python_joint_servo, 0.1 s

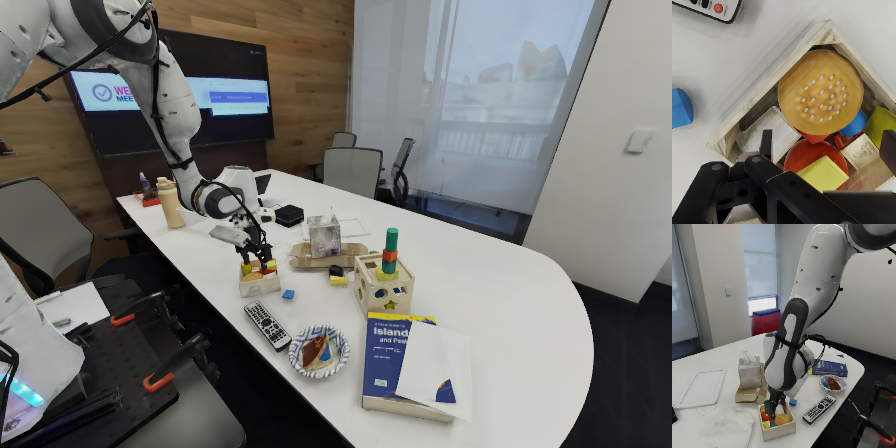R joints 26 45 -6 -123 18 168 -8, 506 155 79, 0 -1 -100, -18 98 -1, 78. Camera 114 -529 591, 70 57 -43, 63 -77 -1
arm.servo_j([0.454, 0.778, -0.110, -2.153, 0.314, 2.924, -0.136])
arm.gripper.move(0.078)

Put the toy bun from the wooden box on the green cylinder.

arm.servo_j([0.447, 0.778, -0.105, -2.153, 0.312, 2.922, -0.140])
